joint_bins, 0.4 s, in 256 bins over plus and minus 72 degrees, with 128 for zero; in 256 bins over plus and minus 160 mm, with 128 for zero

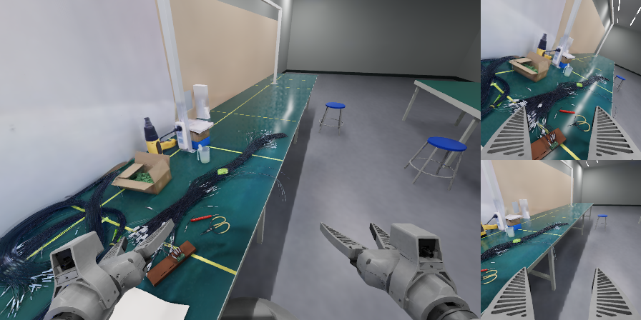R joints -143 4 7 -166 5 -25 7, 215 -252 227, 93 1 -37, 0 -100 -3, 119. L joints 142 -18 -9 -167 -18 30 -11, 211 262 222, 93 1 -37, 15 -93 33, 119. Base. Camera -115 25 639, 85 0 -53, -1 -100 -1

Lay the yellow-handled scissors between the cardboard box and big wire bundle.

128 128 128 128 128 128 128 253 128 128 128 128 128 128 128 253 144 129 125
